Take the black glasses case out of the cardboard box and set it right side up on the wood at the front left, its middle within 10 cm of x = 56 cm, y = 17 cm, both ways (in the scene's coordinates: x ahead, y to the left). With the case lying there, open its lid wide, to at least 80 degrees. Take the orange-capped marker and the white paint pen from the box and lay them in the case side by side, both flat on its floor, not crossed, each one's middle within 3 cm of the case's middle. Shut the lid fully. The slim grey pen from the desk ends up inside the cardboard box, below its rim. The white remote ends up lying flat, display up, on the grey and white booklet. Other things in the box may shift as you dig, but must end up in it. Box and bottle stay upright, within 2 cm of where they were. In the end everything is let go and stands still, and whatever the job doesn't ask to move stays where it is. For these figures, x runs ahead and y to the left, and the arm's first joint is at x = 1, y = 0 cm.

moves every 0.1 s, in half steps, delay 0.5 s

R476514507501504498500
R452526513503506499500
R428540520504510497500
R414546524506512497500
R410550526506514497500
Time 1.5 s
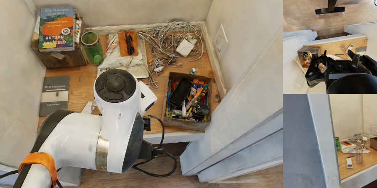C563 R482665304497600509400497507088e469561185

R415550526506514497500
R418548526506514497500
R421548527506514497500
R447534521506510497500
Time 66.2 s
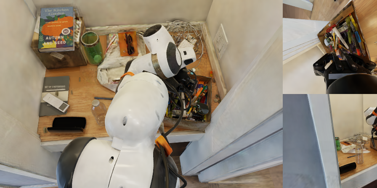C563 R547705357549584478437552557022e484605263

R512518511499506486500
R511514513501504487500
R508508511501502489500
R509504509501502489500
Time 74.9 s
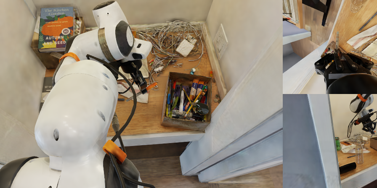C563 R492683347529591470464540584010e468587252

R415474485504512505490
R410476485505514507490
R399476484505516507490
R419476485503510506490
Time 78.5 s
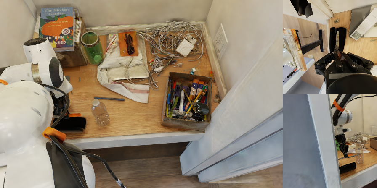C563 R416714332502594466498534594010e449592255

R475518516
R476516514
R477514513
R477514513
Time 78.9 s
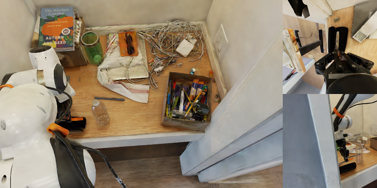C563 R415720331502594465498535594010e448595257

R478514511
R480510512
R480506512
R480500512
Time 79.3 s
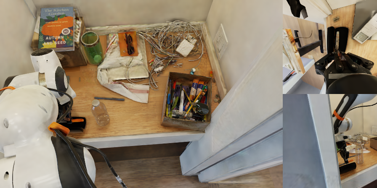C563 R415723331502594465498535594010e448597258

R480496512
R480496512
R483496511
R491496509
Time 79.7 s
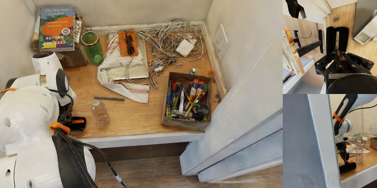C563 R415725331502594465498535594010e448598259

R496496507
R501496507
R504498505
hold
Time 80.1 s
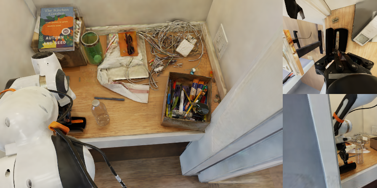C563 R413726331501594466498534594010e447598259

hold
hold
hold
hold
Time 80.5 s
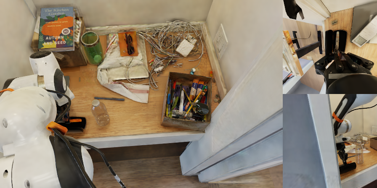C563 R412725332501595467498533594010e447598258

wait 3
R500514496499502502490
R501524494499506502490
R502528492500506500490
R503530495
R500526496
R498524495
R498520495
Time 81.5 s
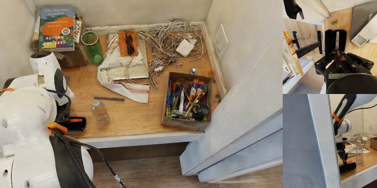C563 R412726332501594467499533594010e447599259

R498520495
R499520493
R500516496
R500510496
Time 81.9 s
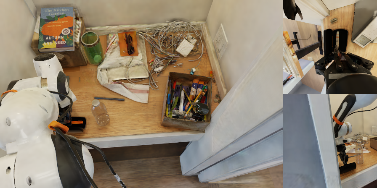C563 R413730331500594466499534594010e446600260

R499506497
hold
hold
hold
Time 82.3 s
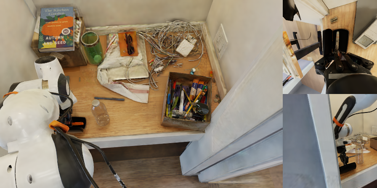C563 R413732331500594466499534594010e446601260

hold
hold
R501496498
R501494498
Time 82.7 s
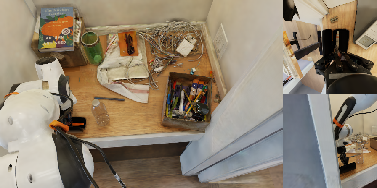C563 R413733331500594466499534594010e446601260

R501494498
R501494498
R501494498
R501496498
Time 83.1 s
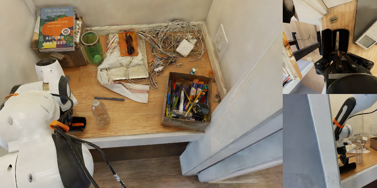C563 R413734330500594467500533594010e446601260

hold
hold
hold
hold
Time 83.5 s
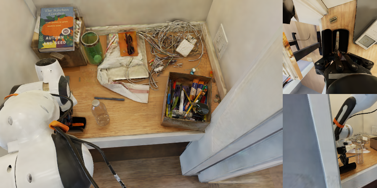C563 R413733330500594467501533594010e446601260

hold
R500500500500500500514
R500500500500500500507
R500500500500500500506
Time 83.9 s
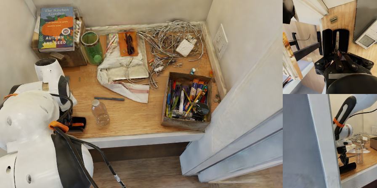C563 R413733330500594467501533594010e446600260

hold
hold
hold
hold
hold
